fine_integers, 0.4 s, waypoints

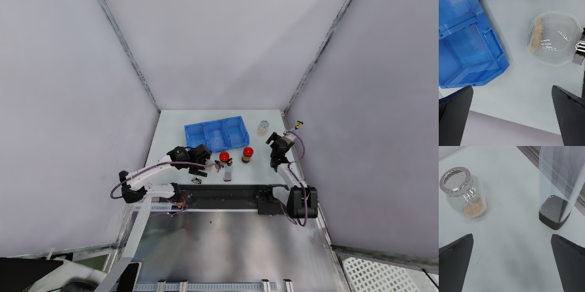R 333 -368 169, 86 -43 -25, -48 -86 -16, 88. L 152 141 226, 35 -26 -90, -89 19 -41, 87. Camera -196 20 977, 52 1 -86, 1 -100 0
33311,-36819,16871,22353,-7330,17968,8760,15190,14082,22611,-18090,23284,-6593,8674

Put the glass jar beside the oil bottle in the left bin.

33315,-36823,16886,22348,-7333,17973,8760,12817,14617,20928,-13336,25239,-4363,8731
